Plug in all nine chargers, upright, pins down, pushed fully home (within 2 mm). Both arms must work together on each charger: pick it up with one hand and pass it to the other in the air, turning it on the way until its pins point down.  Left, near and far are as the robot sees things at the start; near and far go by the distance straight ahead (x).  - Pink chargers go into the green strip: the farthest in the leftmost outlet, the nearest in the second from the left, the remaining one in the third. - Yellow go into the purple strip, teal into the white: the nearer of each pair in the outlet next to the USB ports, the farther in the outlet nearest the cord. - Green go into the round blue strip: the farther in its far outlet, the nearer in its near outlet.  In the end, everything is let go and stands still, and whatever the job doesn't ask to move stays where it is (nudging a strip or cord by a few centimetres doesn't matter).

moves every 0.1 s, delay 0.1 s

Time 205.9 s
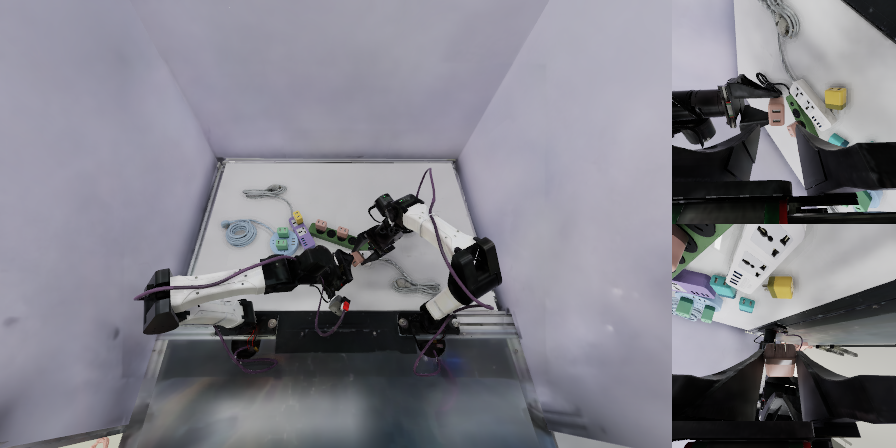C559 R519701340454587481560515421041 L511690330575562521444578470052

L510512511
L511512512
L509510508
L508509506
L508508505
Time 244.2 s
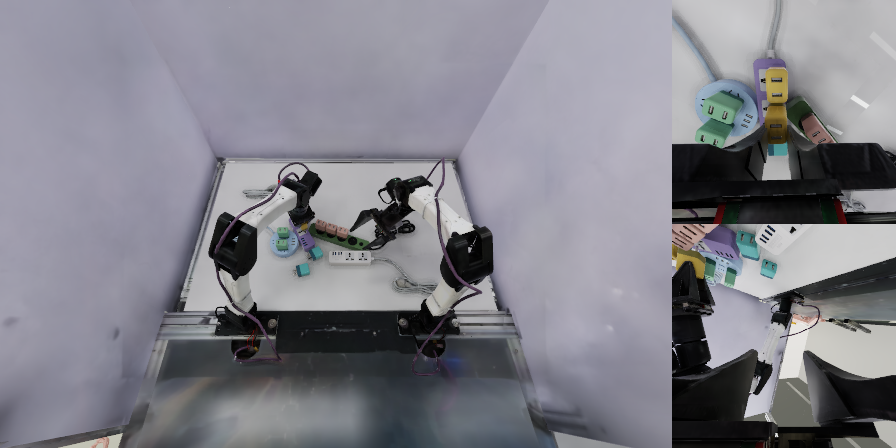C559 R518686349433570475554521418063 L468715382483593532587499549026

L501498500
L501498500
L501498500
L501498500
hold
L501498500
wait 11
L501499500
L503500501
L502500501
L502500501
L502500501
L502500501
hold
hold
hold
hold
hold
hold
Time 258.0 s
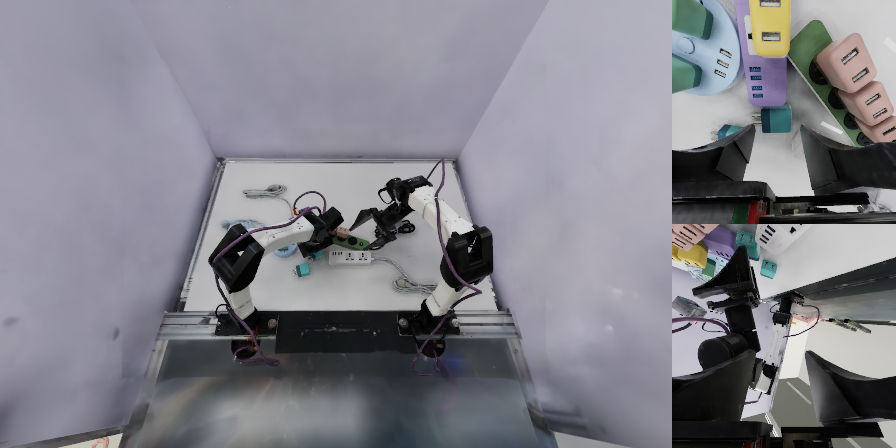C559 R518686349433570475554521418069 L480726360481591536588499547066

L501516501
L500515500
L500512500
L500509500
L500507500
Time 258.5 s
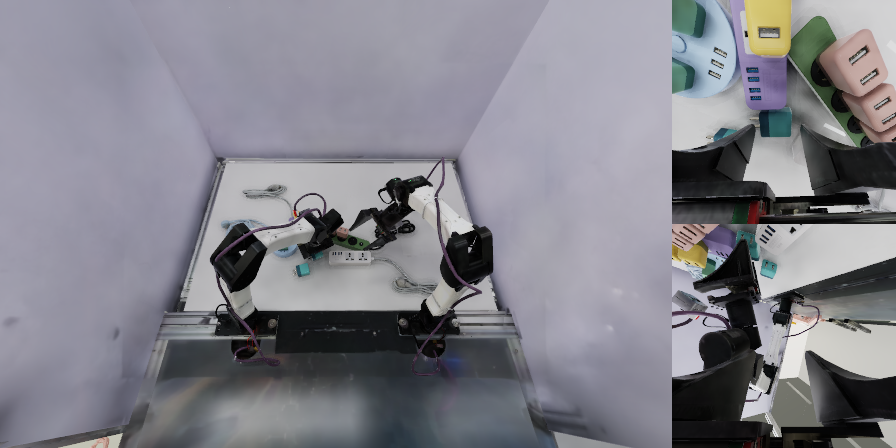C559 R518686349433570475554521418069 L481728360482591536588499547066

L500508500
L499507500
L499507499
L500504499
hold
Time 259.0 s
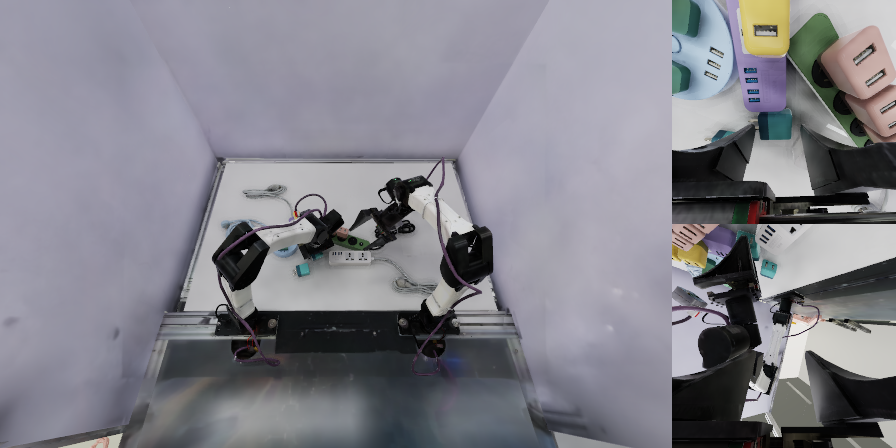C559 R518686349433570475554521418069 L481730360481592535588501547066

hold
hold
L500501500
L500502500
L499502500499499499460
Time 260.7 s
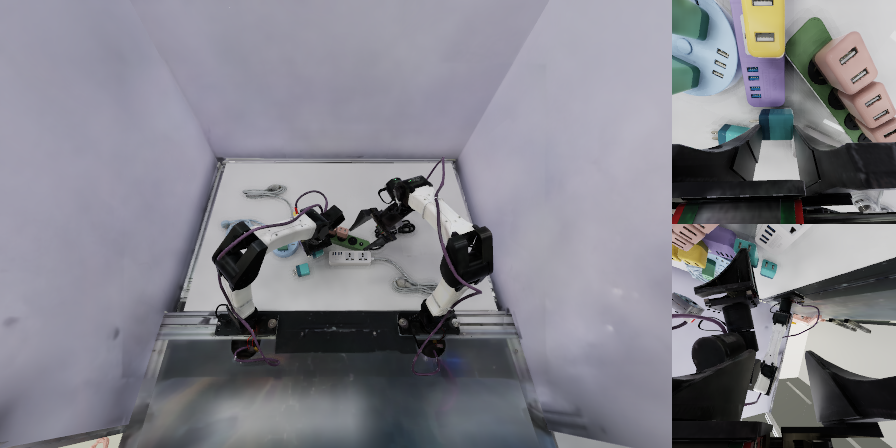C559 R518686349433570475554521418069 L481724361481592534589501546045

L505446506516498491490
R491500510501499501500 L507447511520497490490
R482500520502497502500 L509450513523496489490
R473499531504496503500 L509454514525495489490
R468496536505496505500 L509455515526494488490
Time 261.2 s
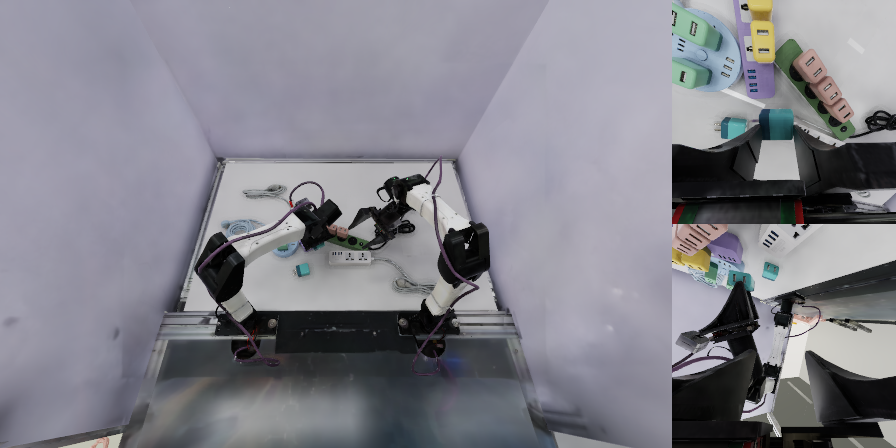C559 R516688354434570474554521418069 L483710362490587549588484545045

R470494529505496505500 L507460515523494489490
R472492526505496505500 L507461515522494489490
R475491523504497505500 L507464515521494489490
R477491521503497505500 L507465513520495489490
R480491515502497505500 L506466512518495490490
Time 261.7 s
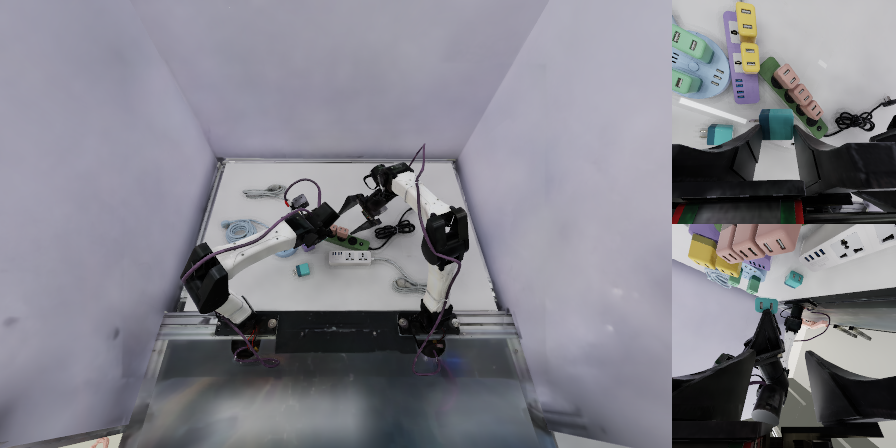C559 R507689367432569476556528422069 L485702365496577564584468543045

R482492511501497504500 L506467511516495491490
R485491506501497504500 L505470510515496491490
R486490504500497503500 L504473508513496492490
R488491502500497503500 L503474507512496492490
R488491502500498503500 L503473507512496493490
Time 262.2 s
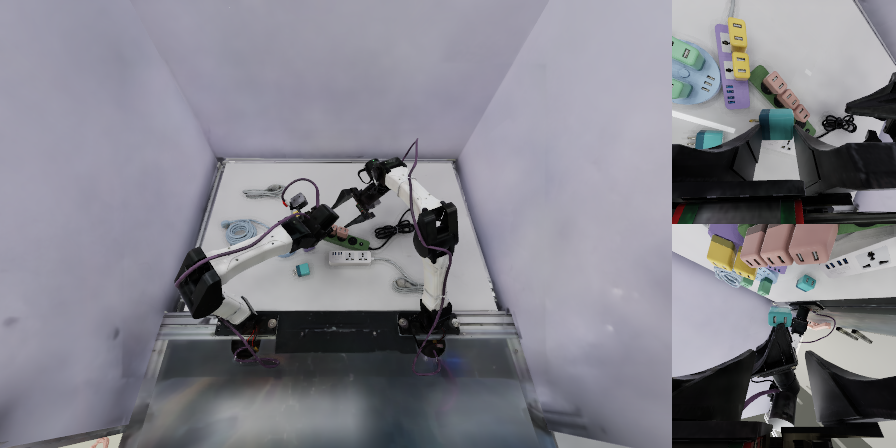C559 R503689373431568476556531423069 L486699367498571570582461542045

R489492501500498503500 L503473507512496493490
R488492501500497503500 L503474506512497493490
R489491501500497503500 L502475506511497493490
R491492498500498502500 L502477505510497493490
R493492495500498502500 L502478505508497494490
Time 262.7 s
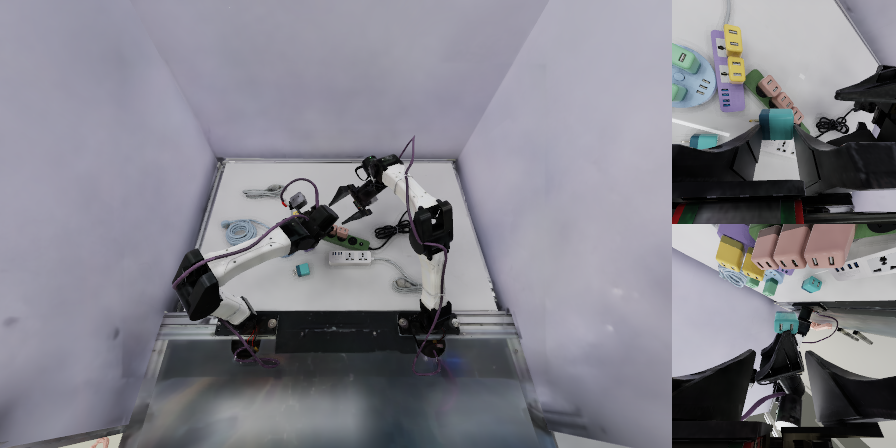C559 R501689375430568476557531424069 L487697368500568574581457540045

R494491494 L501479504508497495490
R494491494500498502500 L501479504507497495490
R494491494 L501479504507497495490
R495492494 L502481503507498495490
R497493497 L502485503505498496490
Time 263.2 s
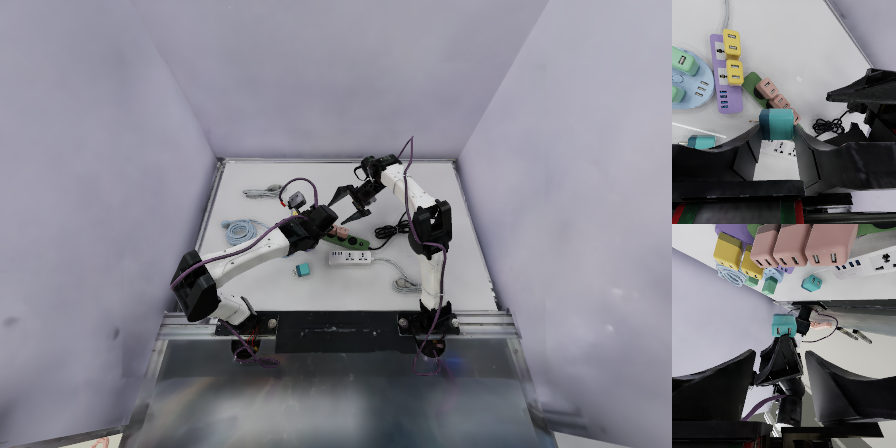C559 R500688374430567475558531424069 L487694368500565576579453539045

R499495499 L502492502503499498490
R500496500 L501498502
R501497500
hold
hold
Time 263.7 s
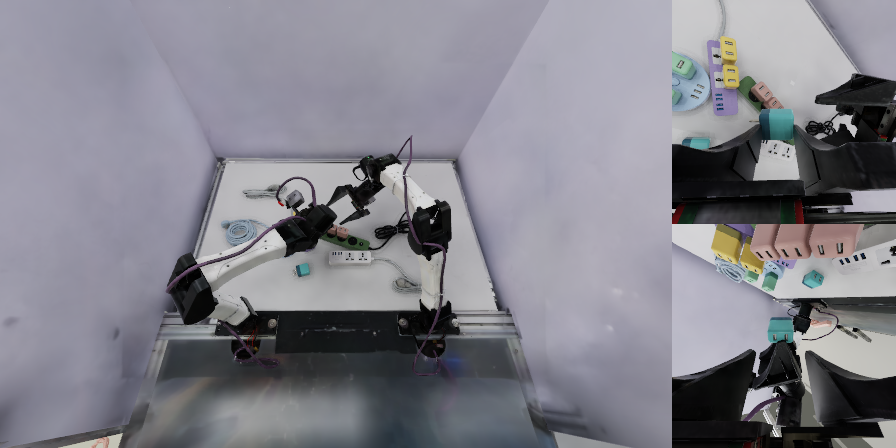C559 R499687373430566474558532425069 L487691368500562578578451539045

hold
R495502498 L501501500
R490506495500499501500
R486509493
R483512491499499502500
R488509494
R489507496
R490504498
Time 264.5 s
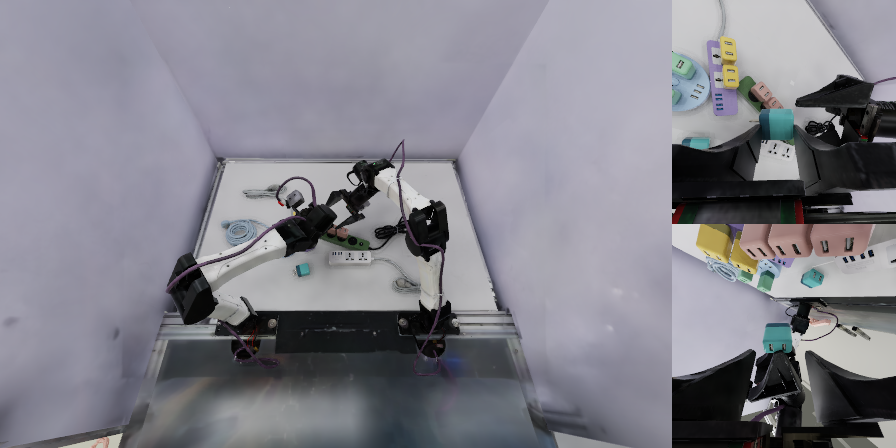C559 R495691370430565471559531425069 L487691369501562578578450539045

R490505497
R492502497
R492502496
R493502496
R493503496
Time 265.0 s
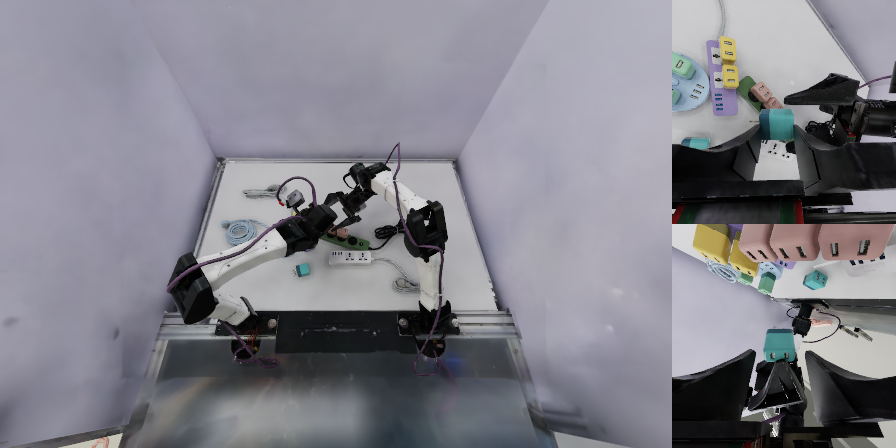C559 R492693370429565472558531425069 L487691369500562578578451539045

R492503496
R493501497
R496500498
R498499499
hold
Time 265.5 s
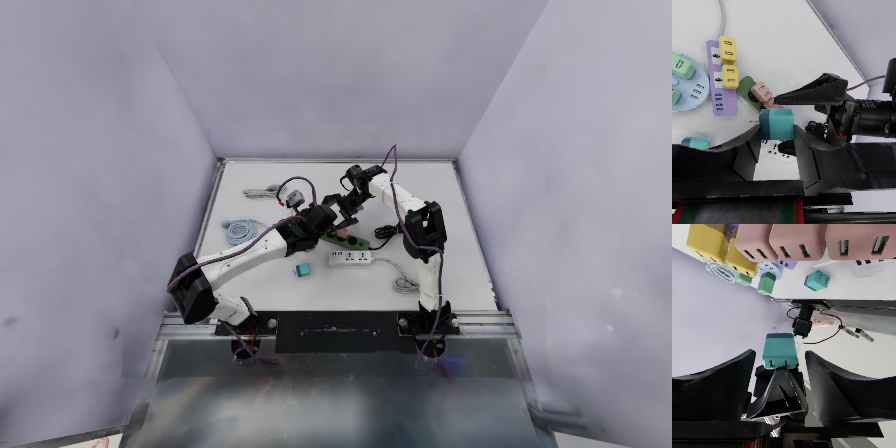C559 R490694369429565472558531425069 L487691369500562578578451539045

hold
hold
hold
hold
hold
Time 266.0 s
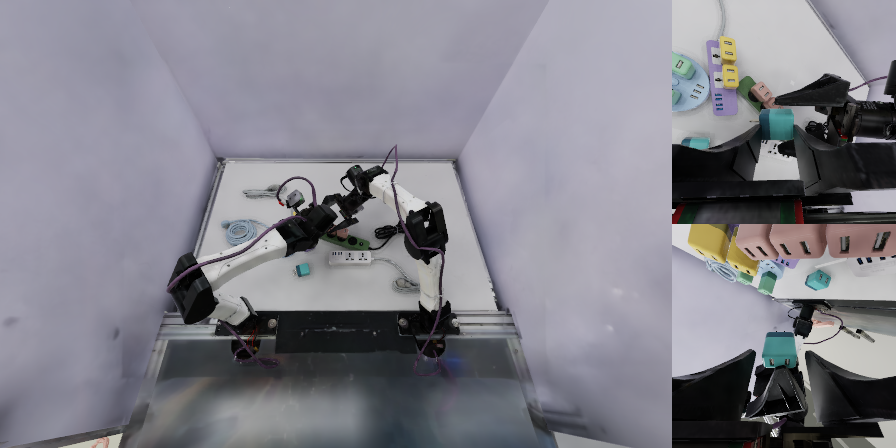C559 R490693369429564473558532425069 L487691369500562578578451539045

R500502500
R501503500
R501502500
hold
hold
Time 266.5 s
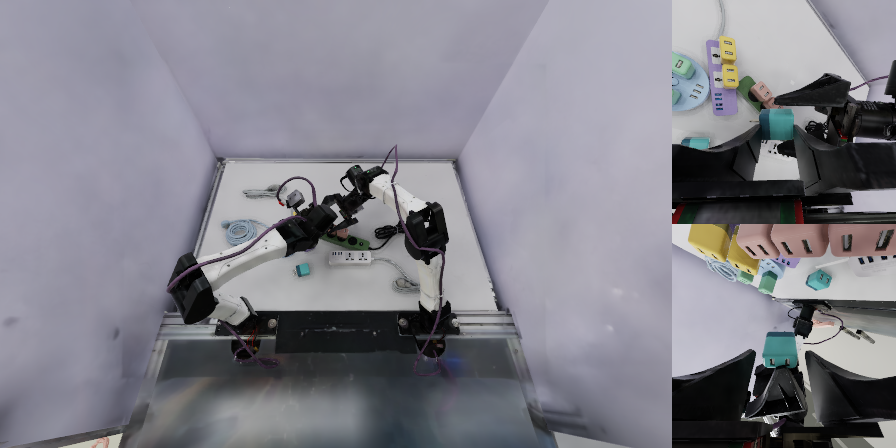C559 R489693368428564473558532425069 L487692369501562578578451539045

hold
R501501500500500499460
R501501500500500499460
R501501500500500499460
R501501501500500499460
R500501501500500499460
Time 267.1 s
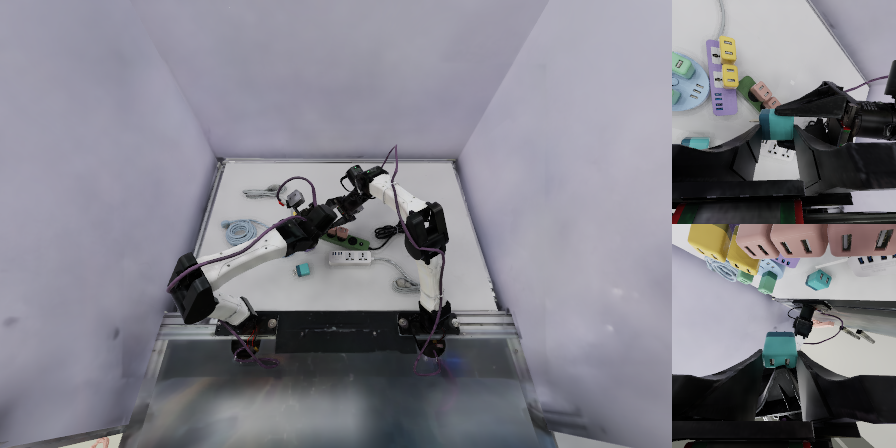C559 R489693368429564473558532425041 L487691369501562578578451539045

R500501501500500499460
hold
hold
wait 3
L499500500500500500524
L499501500500500500524
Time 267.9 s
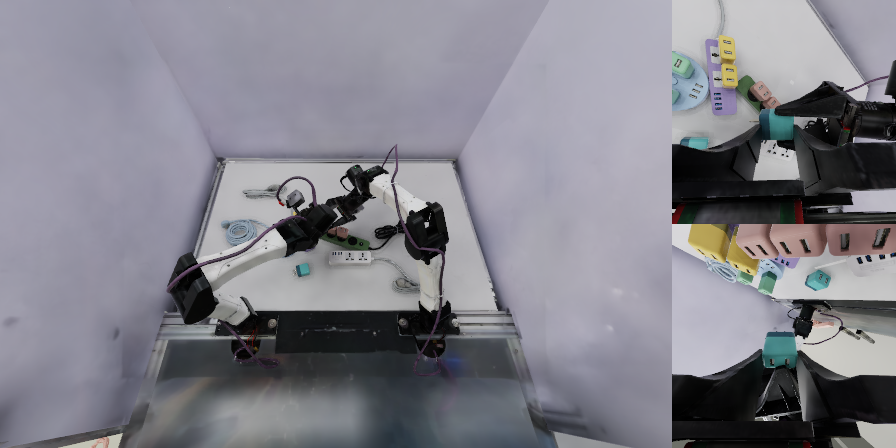C559 R490693368429565473558532425041 L487691369501562578577450539045

L499501500500500500522
hold
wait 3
R503502497502498499490 L500495491
R508504494504496496490 L500489483
R515508491509492493490 L496484471499504502500
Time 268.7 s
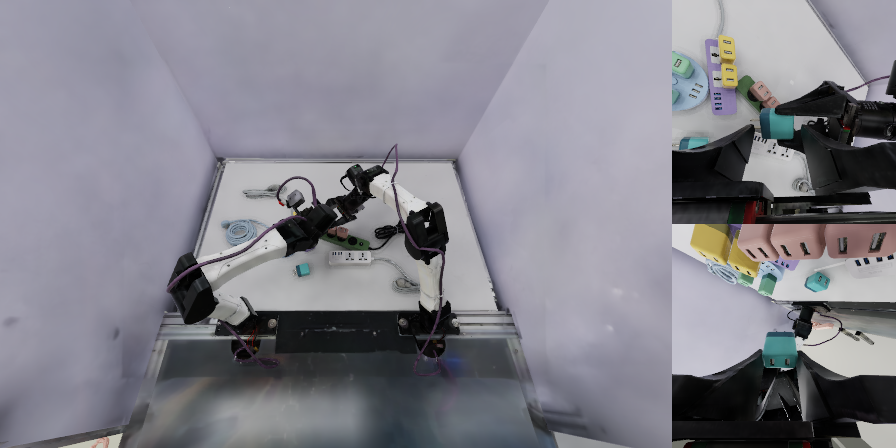C559 R490694368430566474559532426041 L488692367501563578578451538068

R521511489513490489490 L491478463500507503500
R525512488516488487490 L484483469502512505500
R529511486519486485490 L480494476502515507500
R531509484520485484490 L477512483501519511500
R534507482521485484490 L479524485500522514500
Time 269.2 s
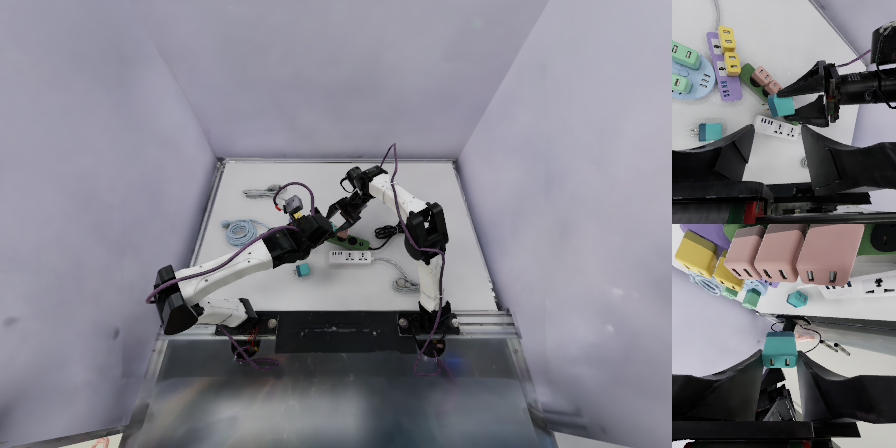C559 R496700366444579476572533439041 L485687356511562577585454525068

R535509482521485484490 L484524487500524513500
R536511483521485483490 L488519488501525511500
R536513485521485483490 L490516488502526510500
R536514486521485483490 L490516488502526510500
R536514488521485483490 L490517488502526510500
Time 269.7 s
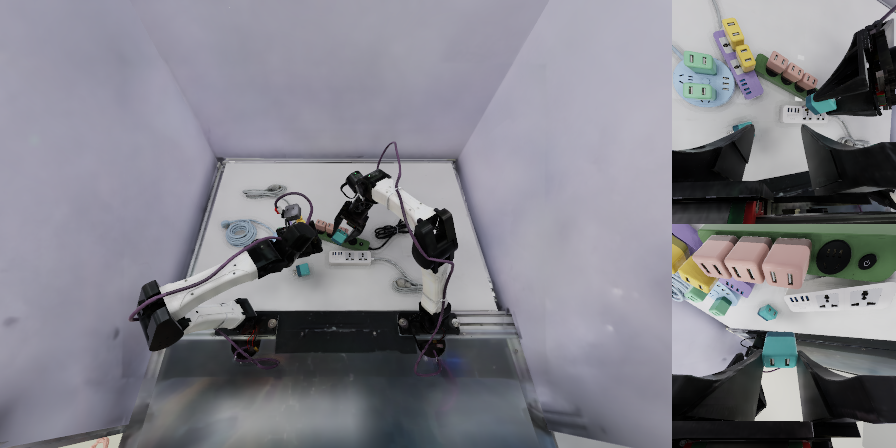C559 R506703359463592485587529459041 L477696350521566572595469500068

R534513491522485484490 L490518488502527510500
R533512494523485484490 L490518488502527510500
R533513495523485484490 L490519487502527510500
R533512496524485484490 L492517487502527509500
R533512498523486484490 L493517487502526508500
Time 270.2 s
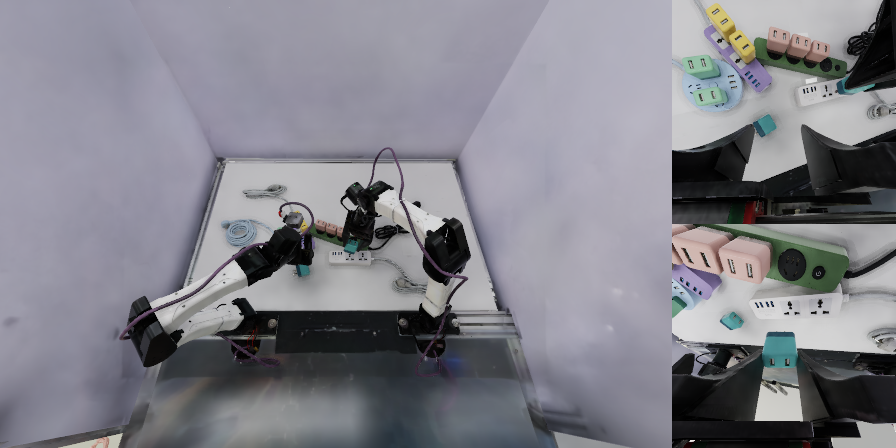C559 R516708352481598499596519481041 L472703346533570564594481472068

R526508502519490488490 L496512491502520506500
R523507504518491489490 L497510492502517504500
R521507505516492490490 L498509494502515504500
R521507503515493490490 L497509494501512503500
R517507504513495492490 L499506496501509501500
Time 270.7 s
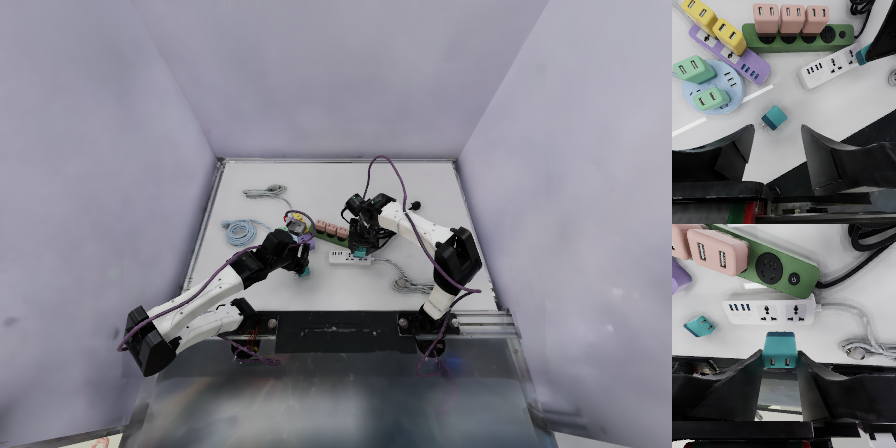C559 R522711349492599512600509495041 L469706343539572558588489454068

R513507506511497494490 L500504498501505500500
R511509507509498495490 L501503498501503499500
R510510506508498496490 L501503499
R510510506507498496490 L501502499
R510509505507498497490 L501502500
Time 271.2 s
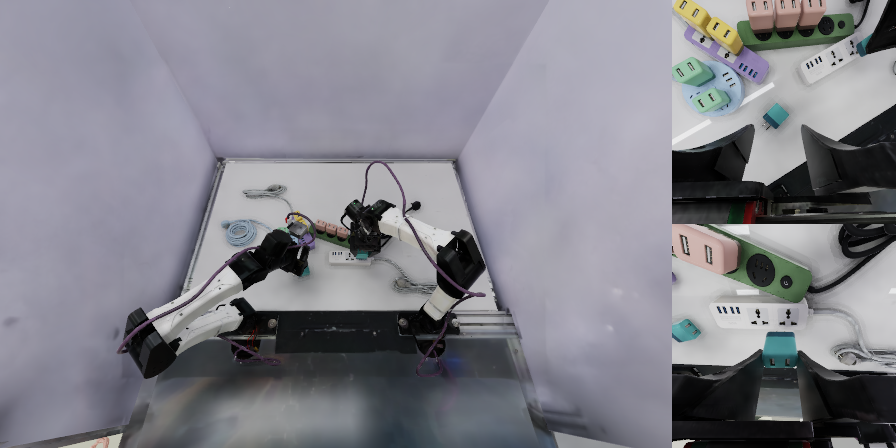C559 R524715349495598517600505499041 L469707342540572557587490451068

R508505506507499497490
R508503505507499498490
R507500505506499498490
R508500505506499498490
R508499504506500498490
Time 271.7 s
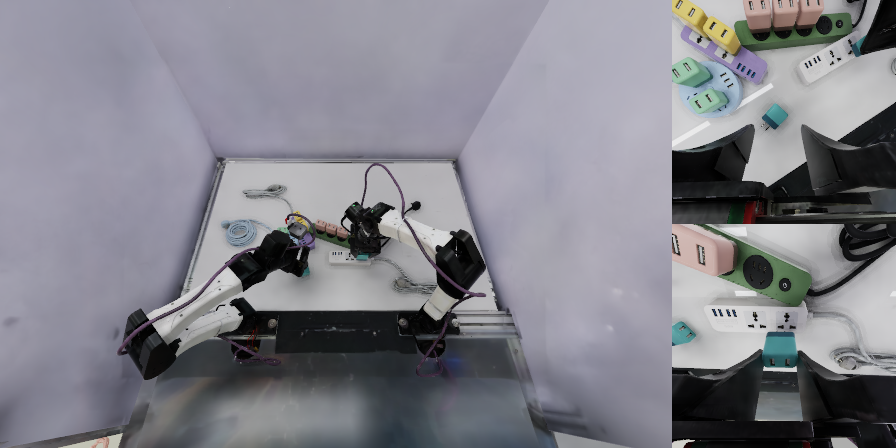C559 R524716350495598518600505500041 L469707342542571557586489450068

R508499504506500498490
R507499504505500498490
R504499504503500498490
R502501503
R501502501
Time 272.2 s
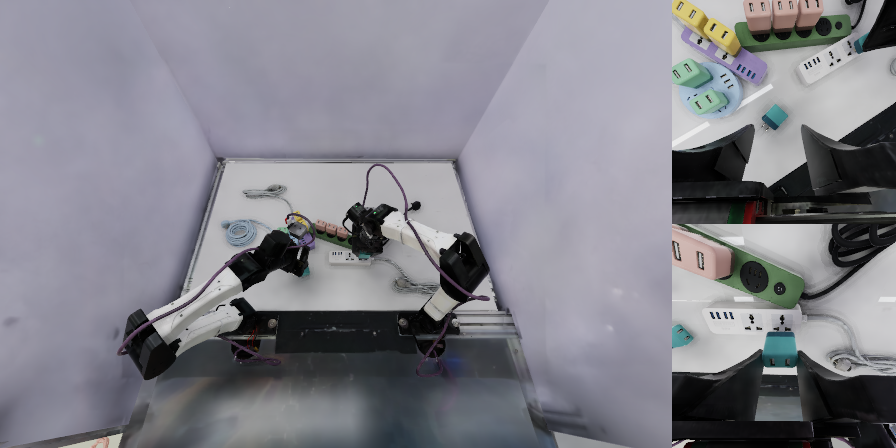C559 R526715351497597523600503500041 L469707343542571557586489450068

hold
R500502499
R499502499
R499502499
hold
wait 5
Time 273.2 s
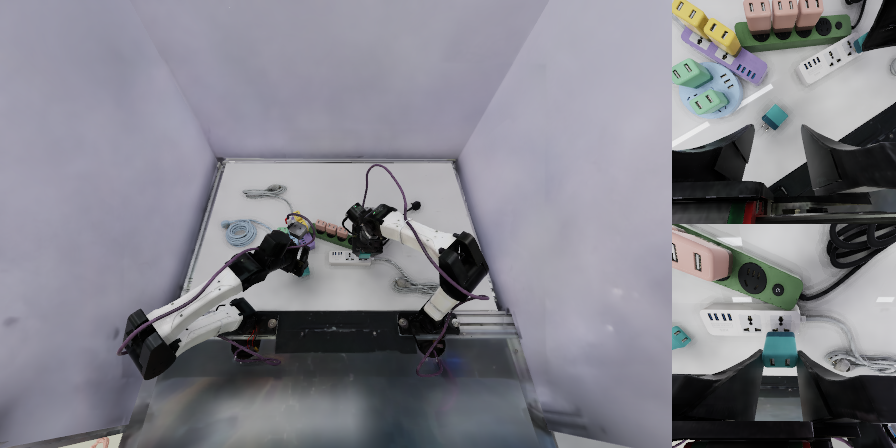C559 R526716351498597523600502500041 L469707343542571557586489450068

hold
hold
hold
R499500500
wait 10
R498500500
hold
hold
hold
hold
hold
hold
hold
hold
hold
R500502501500500499490
R500505500499500498490
R500508499498500498490
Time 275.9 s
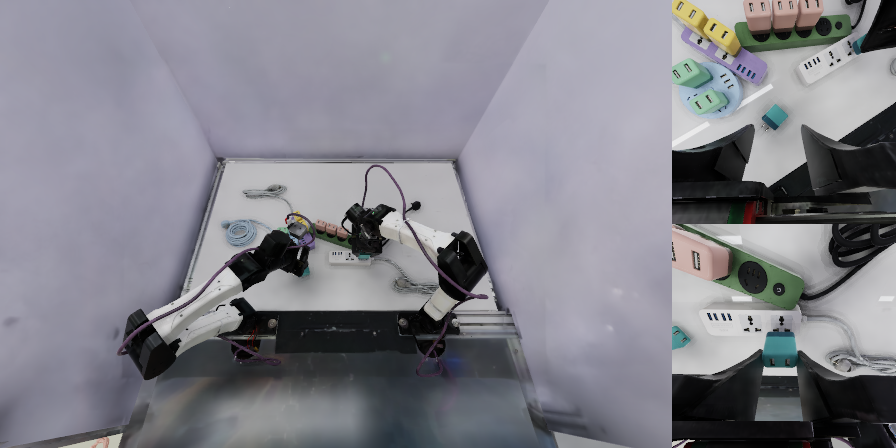C559 R526717351498598522600502500041 L469707343542571557586489450068

R501509499498500497490
R502508499498500497490
R502508499498500497490
R502508499498500497490
R502508499498500497490
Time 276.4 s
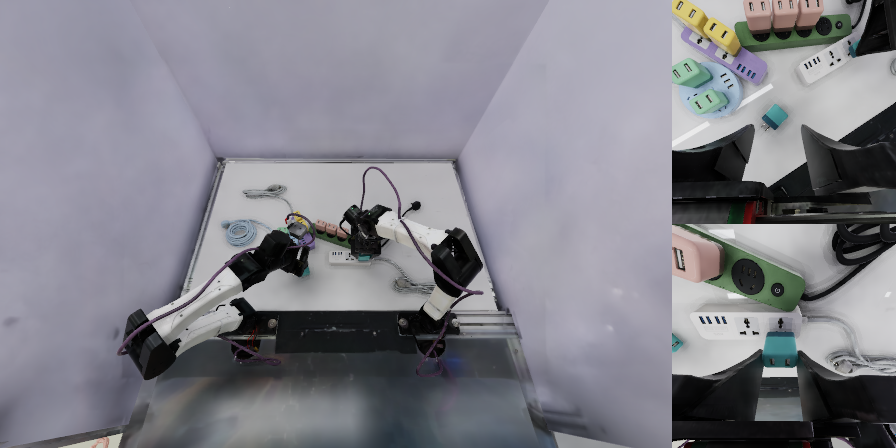C559 R526720350501598519600499500041 L469707342542571557586489450068

R502508499498500497490
R503509498498500497490
R504511498497500496490
R500500500500500500490
hold
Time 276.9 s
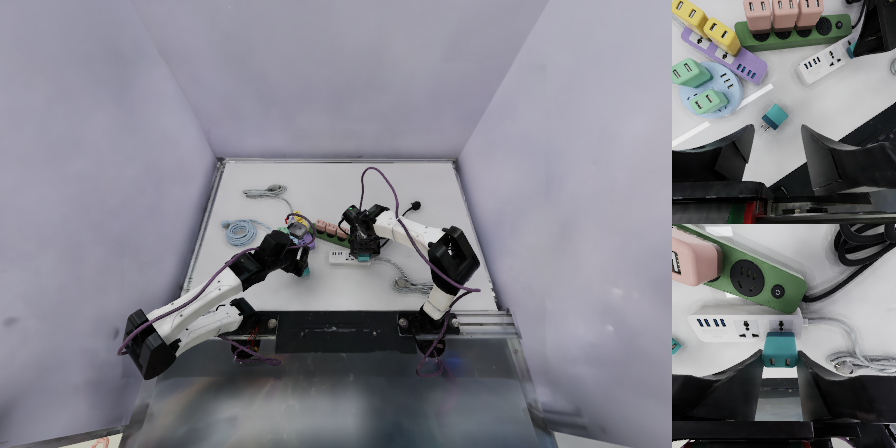C559 R526721350502598518600498500041 L469707342542571557586489450068

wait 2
R501504499
R501508499500500500490
R502512498499500499490
R502512498
R503516497498500498490
R504519495497500497490
R506522493496500496490
R508525492495500495490
R508525491495500495490
R510528490494500494490
R511529489494500494490
R511526488494500494490
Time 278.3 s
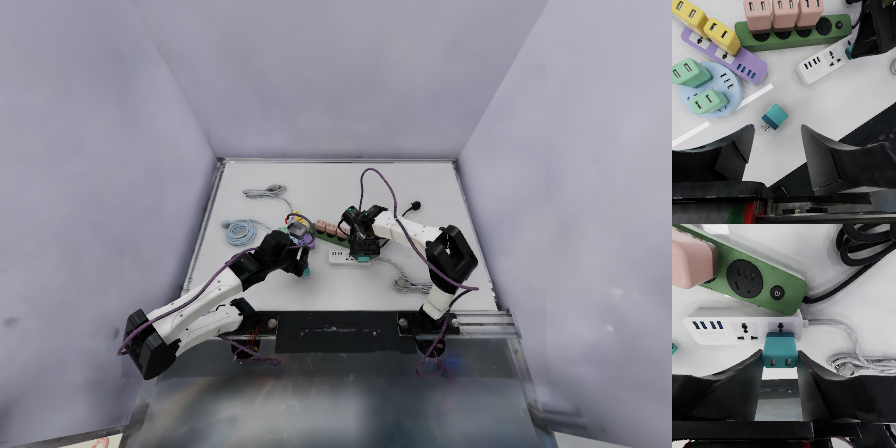C559 R526722350503599517600497500041 L469707342542571557586489450068

R512528487493500493490
R514530486492500493490
R515532484492500492490
R516534483491500491490
R516534483491500491490
R516534483491500491490
R516534483491500491490
R516534483491500491490
R516534483491500491490
R516534483491500491490
R516534483491500491490
R516534483491500491490
R516534483491500491490
R516534483491500491490
R510521489494500495490 L500502500499504501500
R505508495498500498490 L500505500499507502500
R500497500501500500490 L501507499499510503500
R500498500 L503512498499516505500
R500498500 L504516497499522506500
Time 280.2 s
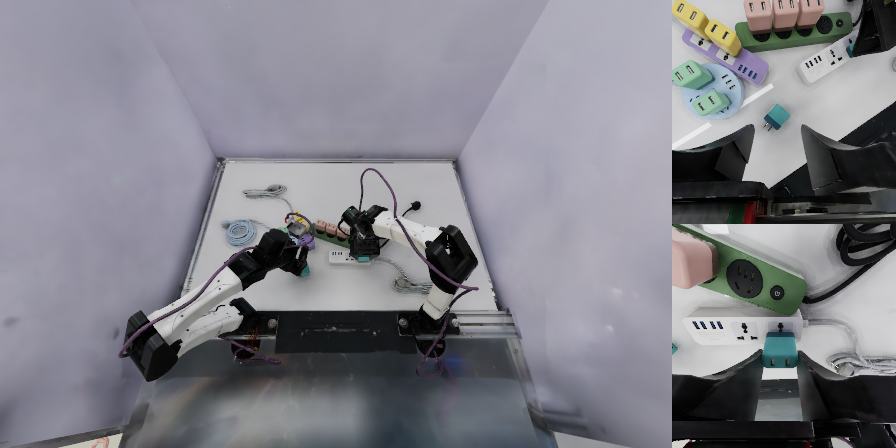C559 R526722350503599517600497500041 L468708343543572554584490446068

R501498500500500500527 L504519497499525507500
R501498500500500500527 L506517497500528506500
R501492500500500500526 L508515497501530505500
R501486499 L509515498501530505500
R501475499 L509515498501530505500
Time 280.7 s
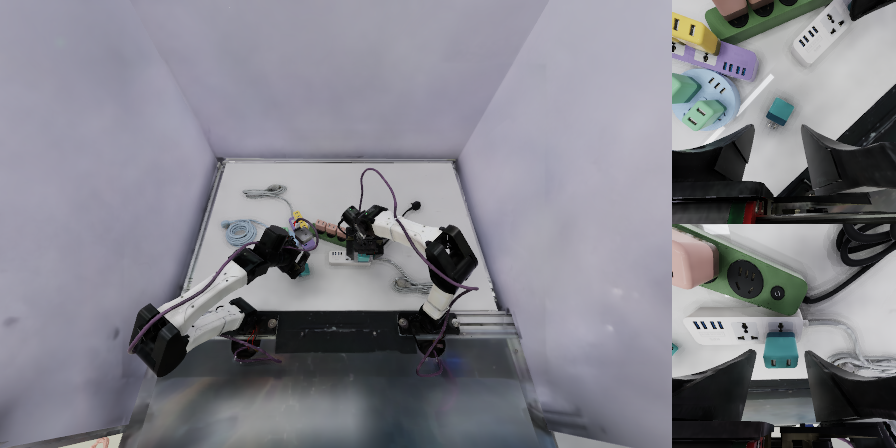C559 R525721351502598518600498500067 L467715342549578540567496426068

R504467497 L509515498501531505500
R506458496 L508511499502528503500
R508452494499500499500 L508508500502526502500
R510451493498500500500 L509504501502522501500
R505454499498497505500 L509503500502520501500
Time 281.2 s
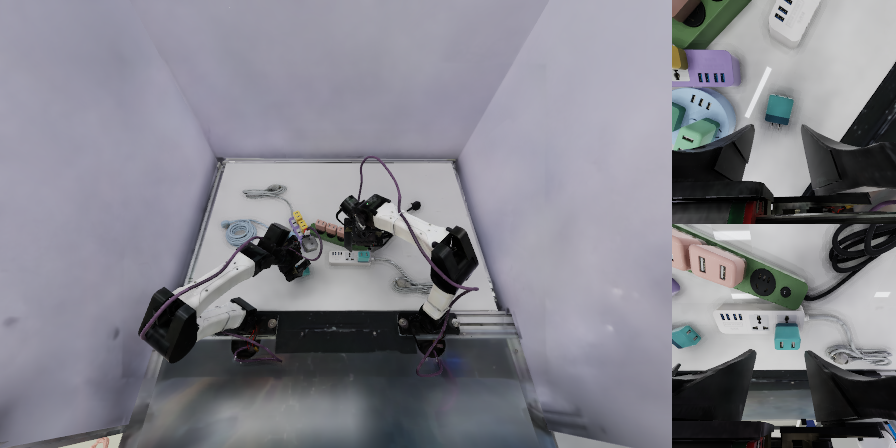C559 R523708353500598520600500500067 L467722341551582524544499410068

R501460505498495508500 L509501501501518500500
R499468508497493509500 L509498502501516500500
R499477511498493510487 L508495503501512499500
R497487511497492510487 L508494502501508498500
R496494510497492510491 L507493501500506497500
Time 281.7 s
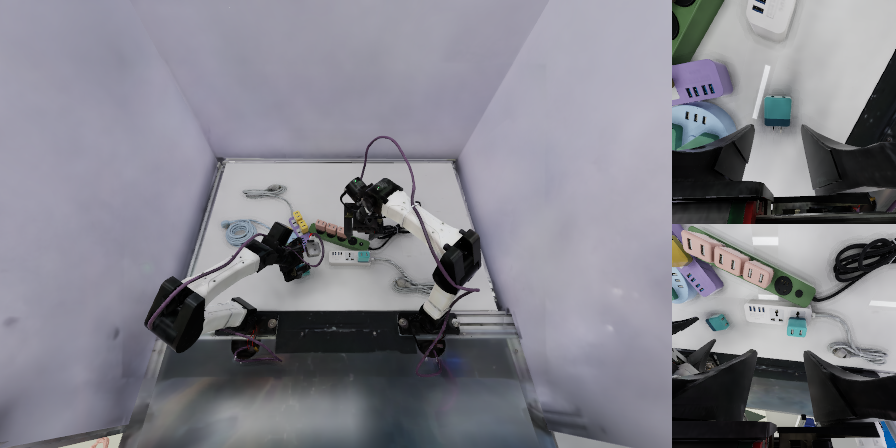C559 R520695358486597521599514504055 L468724341552584518531501405068

R495496512498492509500 L507493501500504497500
R495499510499494507500 L507493501499503497500
R495499510500494506500 L506494501499503498500
R495500510500495506500 L504497500
R496499512501495506500 L502500499
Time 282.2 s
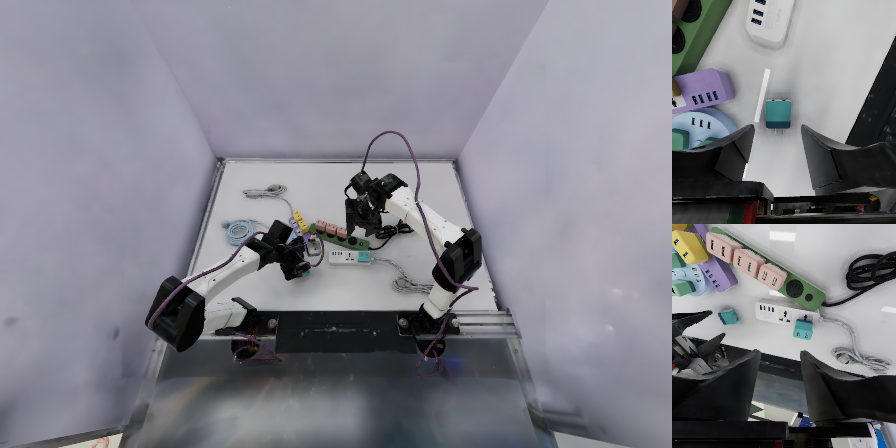C559 R518694360476595518597523509054 L469722342555582516528501404068

R496499514501496506500 L500501498
R495498514501495506500
R496498512501496506500
R497499510501496504500
R500500507501497503500
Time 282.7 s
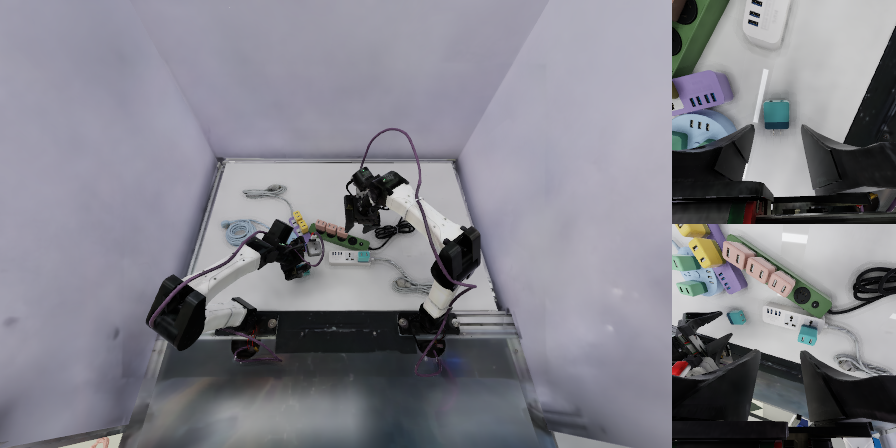C559 R516693362470594518595528512054 L469723341555582515527500404068

R501501506
R501501506
R502502506
R502502505
R501502503
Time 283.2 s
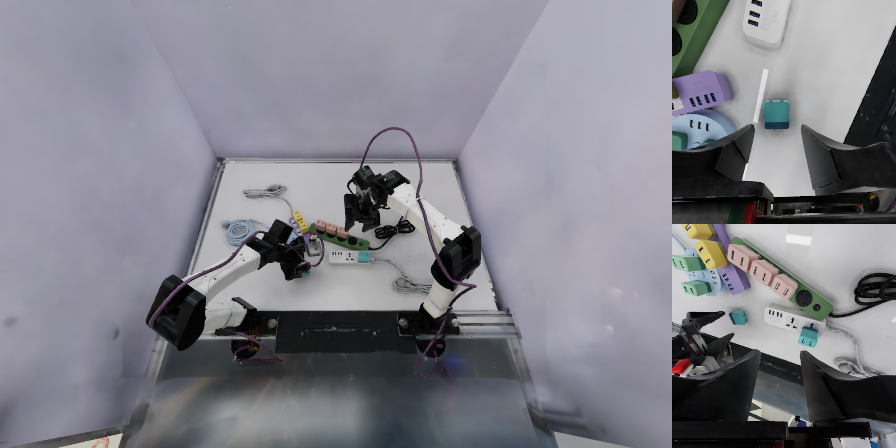C559 R516693364468593518595530513054 L469723341555582515527500404068

hold
hold
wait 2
L500508500
L501515500
L501523501
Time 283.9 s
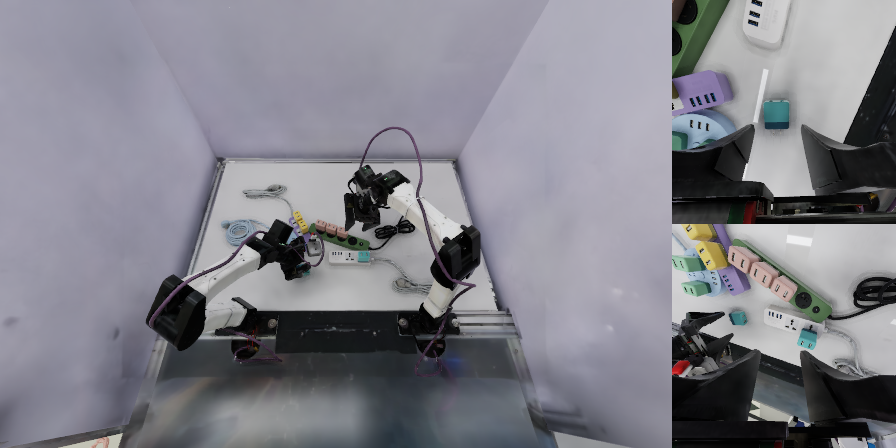C559 R516693364468593518594530515054 L470723342555582515527500404068

L500530499
L499530498
L500526499
L501516500
L500511500
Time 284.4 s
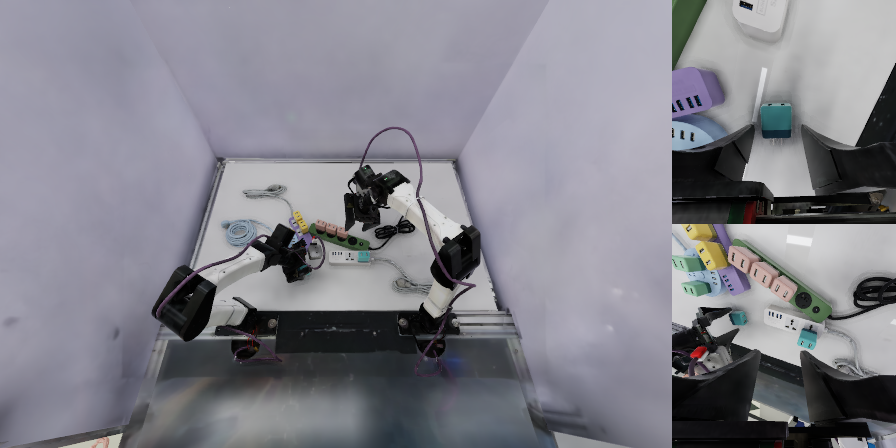C559 R516693364468593518594530515054 L470731342554583514527499404068

L499507499
L498507498
L498508496
L497508495
L497507495500500501460
